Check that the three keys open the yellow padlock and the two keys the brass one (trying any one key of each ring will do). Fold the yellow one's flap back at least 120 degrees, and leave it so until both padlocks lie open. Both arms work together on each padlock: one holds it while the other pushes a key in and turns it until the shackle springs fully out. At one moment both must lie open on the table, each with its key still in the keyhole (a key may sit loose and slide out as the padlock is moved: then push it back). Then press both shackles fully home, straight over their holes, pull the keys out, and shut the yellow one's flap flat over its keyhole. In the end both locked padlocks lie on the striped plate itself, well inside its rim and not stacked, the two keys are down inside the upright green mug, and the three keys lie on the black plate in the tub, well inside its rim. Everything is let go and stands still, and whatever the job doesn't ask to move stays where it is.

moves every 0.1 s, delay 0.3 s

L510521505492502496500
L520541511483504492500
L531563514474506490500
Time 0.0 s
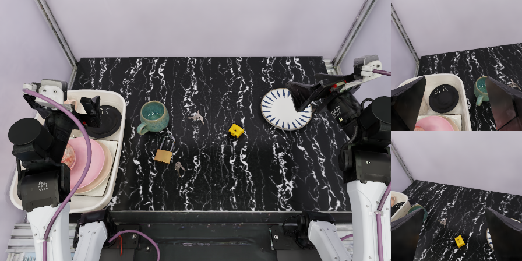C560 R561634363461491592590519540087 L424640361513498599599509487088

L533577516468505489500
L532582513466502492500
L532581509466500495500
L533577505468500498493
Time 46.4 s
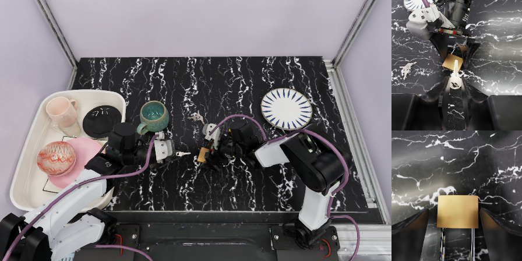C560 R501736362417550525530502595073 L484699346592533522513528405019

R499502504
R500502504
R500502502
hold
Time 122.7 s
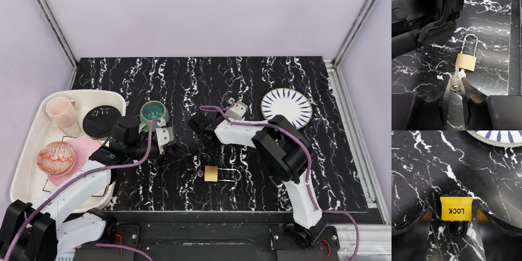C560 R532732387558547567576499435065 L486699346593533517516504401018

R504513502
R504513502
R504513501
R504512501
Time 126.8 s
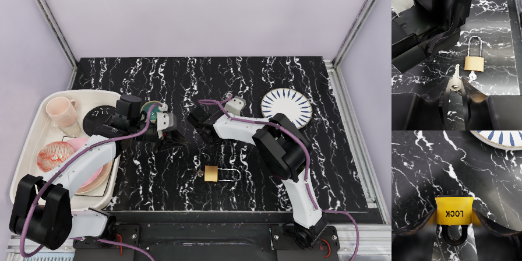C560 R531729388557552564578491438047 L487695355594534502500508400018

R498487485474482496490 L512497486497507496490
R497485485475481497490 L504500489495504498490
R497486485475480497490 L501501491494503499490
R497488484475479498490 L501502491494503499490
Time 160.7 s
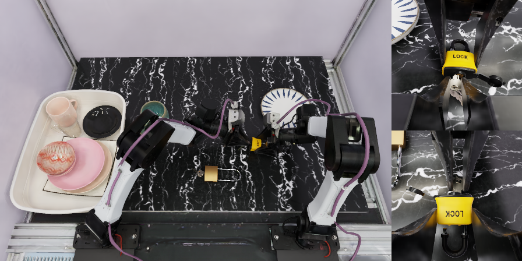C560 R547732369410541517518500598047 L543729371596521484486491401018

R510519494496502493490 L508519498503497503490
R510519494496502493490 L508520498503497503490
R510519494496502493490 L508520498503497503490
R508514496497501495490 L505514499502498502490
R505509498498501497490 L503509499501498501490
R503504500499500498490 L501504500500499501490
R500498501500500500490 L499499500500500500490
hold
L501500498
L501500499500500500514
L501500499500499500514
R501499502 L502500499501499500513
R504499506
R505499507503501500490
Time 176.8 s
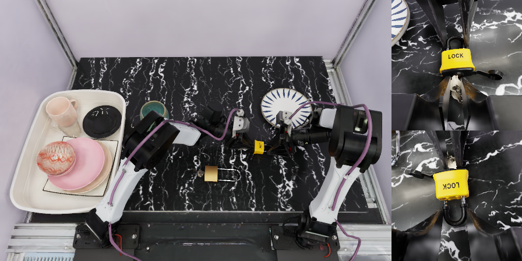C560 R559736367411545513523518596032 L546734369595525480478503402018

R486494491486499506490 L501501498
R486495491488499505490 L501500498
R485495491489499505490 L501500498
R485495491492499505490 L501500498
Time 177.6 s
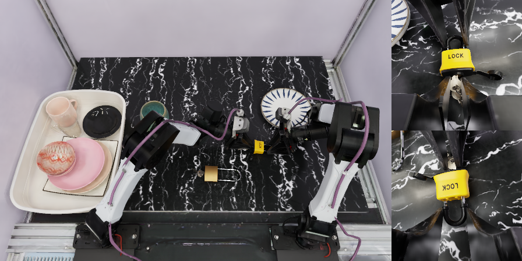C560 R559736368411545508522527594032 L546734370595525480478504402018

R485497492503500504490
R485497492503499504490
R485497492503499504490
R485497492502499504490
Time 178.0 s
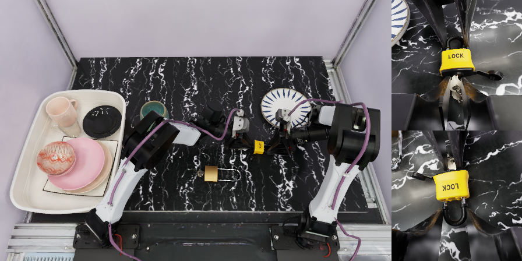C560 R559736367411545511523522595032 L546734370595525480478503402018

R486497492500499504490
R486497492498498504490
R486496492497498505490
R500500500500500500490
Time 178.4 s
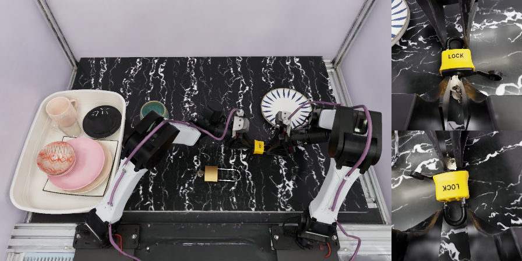C560 R559736367412545515524516596032 L546734370595525480478503402018

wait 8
R498499498497500501490
R496498497494499502490
R494498497492499503490
R492497496489499504490
R490496495488499505490
R488496494487499506490
R488496494487499506490
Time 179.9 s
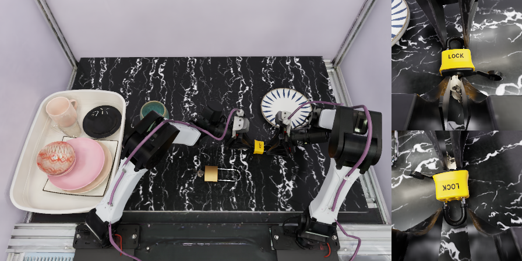C560 R559736367412545514524517596032 L546734370595525480478503402018

R488496494487499506490
R487496494487499506490
R487496494487499506490
R487496494486500506490
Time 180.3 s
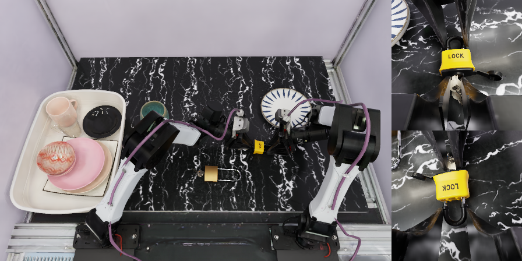C560 R559736368412545510523524594032 L546734370595525480478504402018

R487495494486500506490
R487495493486500507490
R487495494486499506490
R487495493486499506490
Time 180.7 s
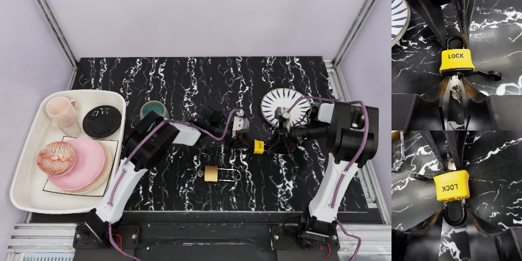C560 R559736368411545507523530593032 L546734370595525480478504402018

R487495493486499506490
R487495493487500506490
R487495493486500506490
R487495493486500506490
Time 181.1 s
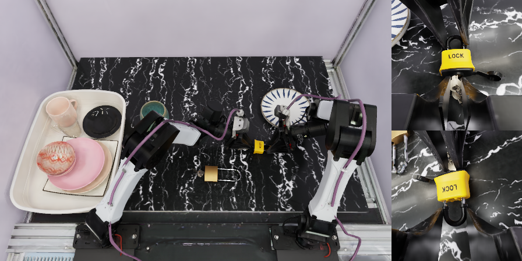C560 R559735368411545504522537590032 L546734370595525480478504402018

R487495493485500507490
R487495493486500507490
R487494493486500506490
R486494492488500506490
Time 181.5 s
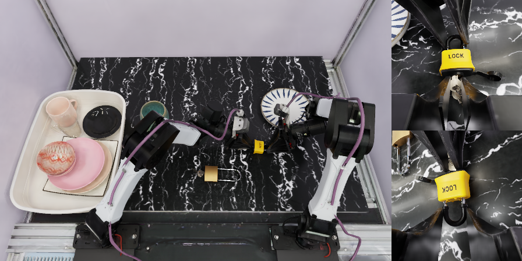C560 R559735368410544501522542588032 L546734370595525480478504402018

R486495492489500506490
R486495492492500506490
R485496492495500505490
R485496492497500505490
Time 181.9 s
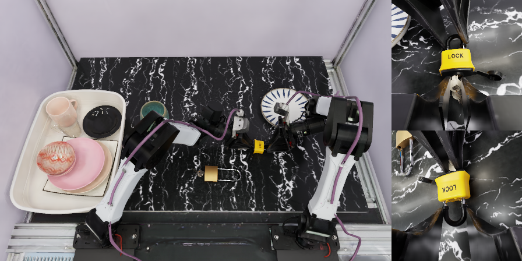C560 R559735368410543499521547586032 L546734370595525480478504402018

R485496492500500505490
R484497492502500504490
R484497492503501504490
R485497493501500505490
R486497493499500505490
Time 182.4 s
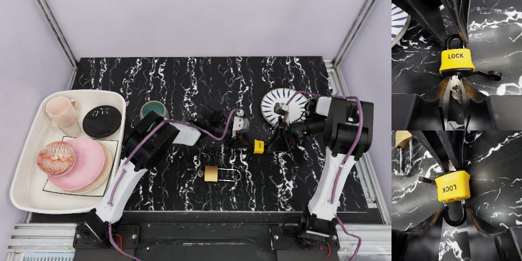C560 R559735368410543499521545587032 L546734370595525480478504402018

R486497493497500506490
R486496493497500506490
R500500500500500500490
hold
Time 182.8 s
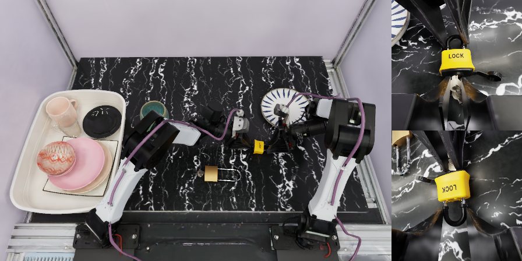C560 R559735368410544502522541588032 L546734370595525480478504403018

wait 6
R496499498499500502490
R491498497499500503490
R489498497499500503490
R485497497498500504490
R481496496498500505490
R479496495498499506490
R479496495498499506490
R479496496498499506490
R478495496496499506490
R478495496494498506490
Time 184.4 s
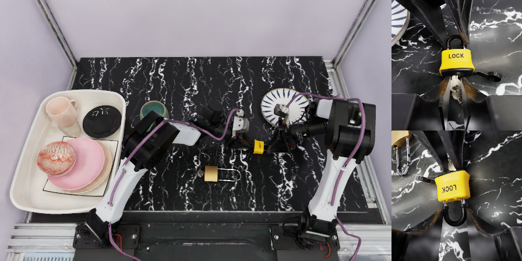C560 R559735368411545503523542588032 L546734370595525480478504402018

R478495496493498507490
R477494496491498507490
R478494496492498507490
R478495496493498508490
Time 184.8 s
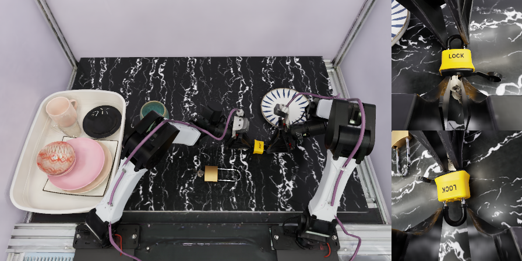C560 R559735368411545503524543587032 L546734370595525480478503402018

R478495496496498508490
R477495496498499508490
R477496496500499507490
R477496496501499507490
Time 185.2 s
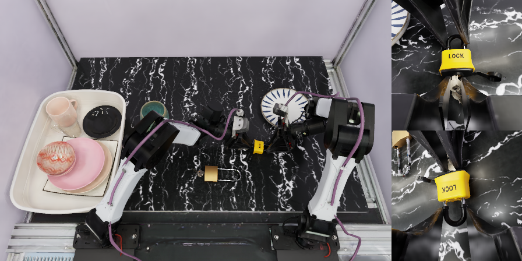C560 R559735368411546501524545586032 L546734370595525480478503402018

R477496496503499507490
R477496496504498507490
R476497496505498507490
R476497496505498507490
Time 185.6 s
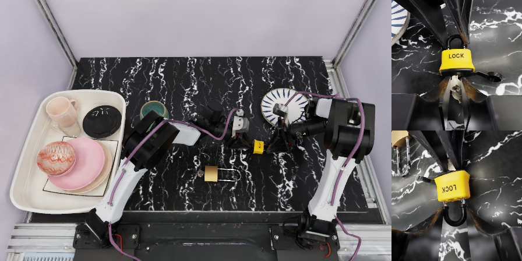C560 R559735368411546502524544587032 L546734370595525480478503402018

R476497497504498507490
R477496497502498508490
R477496497501498508490
R477496496500497508490
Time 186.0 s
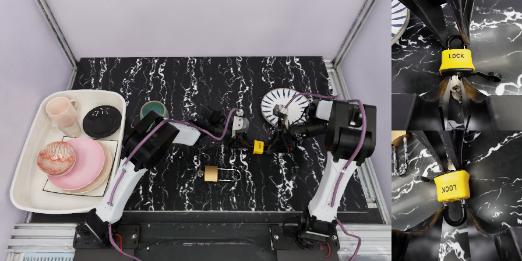C560 R558735367412547504525539588032 L546734370595525479478503402018

R477496496500497508490
R477496496500497508490
R500500500500500500490
hold
R500499500
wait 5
R500500500503500500490
R500500500506500499490
R500500500509500499490
R500500500510500499490
R500501501511500499490
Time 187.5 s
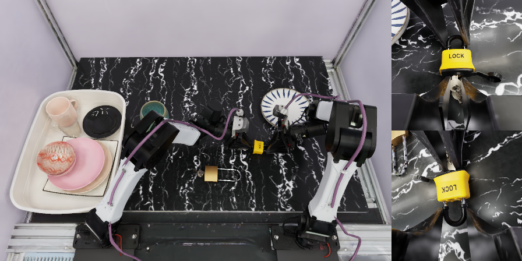C560 R558735367412547505526538589032 L546734370595525479478503402018

R500501501511500499490
R500500501509500499490
R500500501506500499490
R500500501504500500490
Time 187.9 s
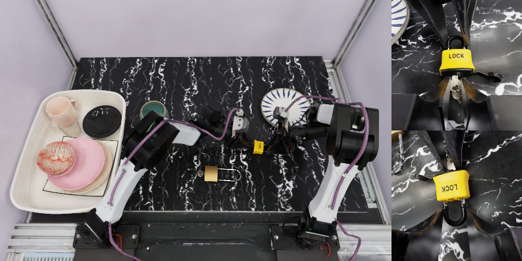C560 R558736367413548509526531591032 L546734369595525479478503402018

hold
hold
hold
R497499501
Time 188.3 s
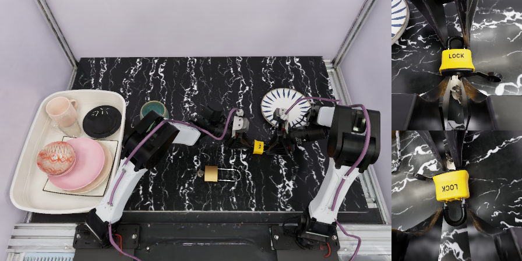C560 R558736367413548511527526593032 L546734369595525479478503402018

R493499501
R489499502
R486499503
R485499503
R485499503
R483499504504498502490
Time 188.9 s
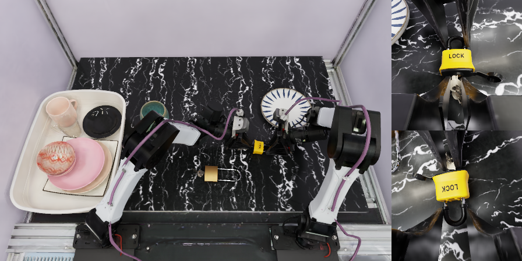C560 R558736367414549512528526593032 L546734369595525479478503402018

R482499504505498502490
R480499504507498502490
R479499504507497503490
R478498504505497504490
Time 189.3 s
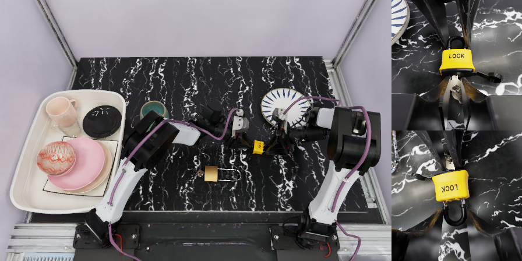C560 R558736367415551513530526592032 L546734370595525480478503402018

R477498505502496505490
R476498505500496506490
R476498505499495507490 L502500499
R477498505499495507490 L502500499
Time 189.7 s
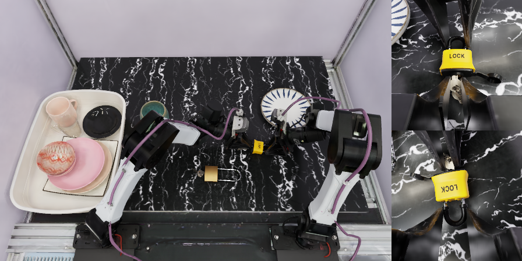C560 R558736367417553515532523592032 L546734370595525480478503402018

R478498504500495507490 L502500498
R479498504501495507490 L502500498
R479498504502495507490 L502500498
R479498504502495507490 L502500498
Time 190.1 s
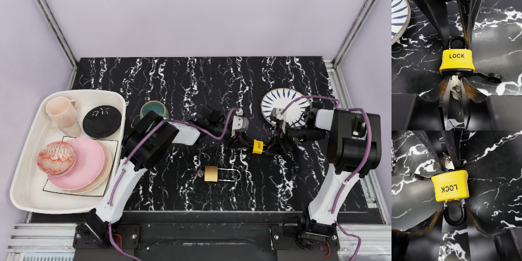C560 R558736367417554514532525591032 L545734370595525480478503402018

R479498504502495507490 L502500498
R479498504502496507490 L502500498
R479498504502496507490 L502500498
R500500500500500500490 L502500498
L502500498
R500499500 L502500498
R500498499 L502500498
R500498499 L502500498
R500498499 L502500498
R500498500 L502500498
R500498500 L502500498
R500498500 L502500498
R500498500 L502499498
R500498500 L502500498
R500498500 L502500498
R500498500 L502499498
R500498500 L502500498
R501497500497500501490 L502500498
R501497500494500501490 L502500498
R502497500491499502490 L502500498
R501497500488499503490 L502500498
R501497500488499504490 L502500498
R501497499488500504490 L502500498
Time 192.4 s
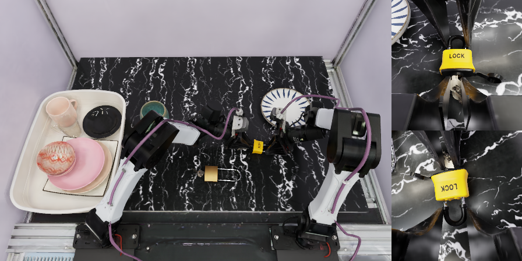C560 R558736367417555513532527591032 L545734370595525480478502402018

R500497499492500503490 L502500498
R500497500495500503490 L502500498
R499497500497500502490 L502500498
R499497500498500502490 L502500498
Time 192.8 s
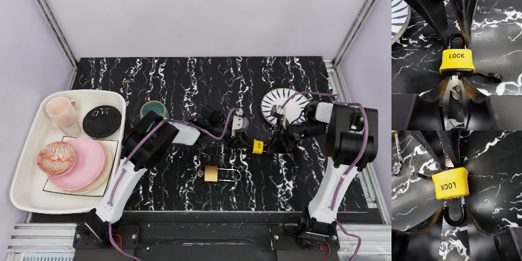C560 R559736367416554506531538587032 L545734370595525480478502402018

R498498500498500502490 L502500498
R498498500498500503490 L502500498
R498498500499500503490 L502500498
R498498500 L502500498
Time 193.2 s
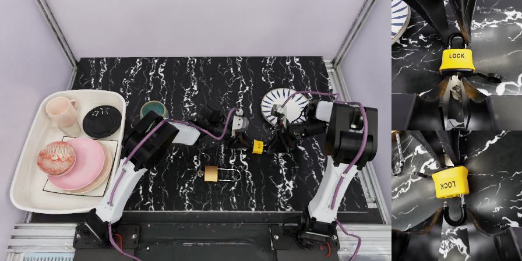C560 R559736367416554505531540586032 L545734370595525480478502402018

R498498500 L502500498
R498498500 L502499499
R498498501 L502500499
R497498501
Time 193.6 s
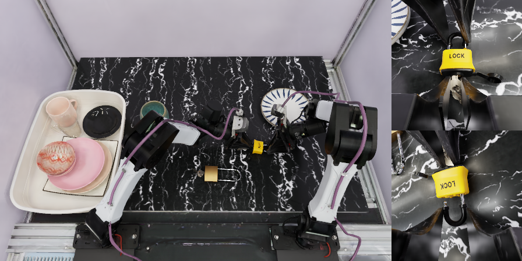C560 R559735367416554504531541586032 L546734370595525480478502402018

R497498501
R495498502
R491498502
R490498502
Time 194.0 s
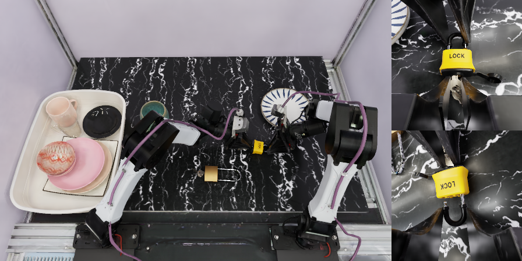C560 R559735367416554504531541586032 L546734370595525480478503402018

R487498503
R483498504
R484498504
R486498503
R487498502
R487498502
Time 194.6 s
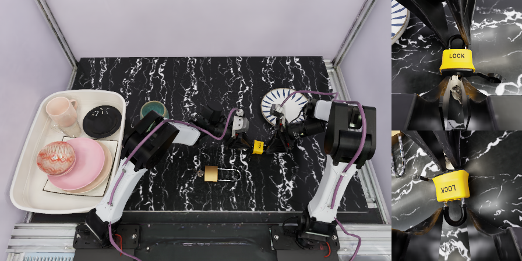C560 R558735367416554504531542585032 L546734370595525480478503402018

R487498502
R487498502503499501490
R487498502504499501490
R487498502506499501490
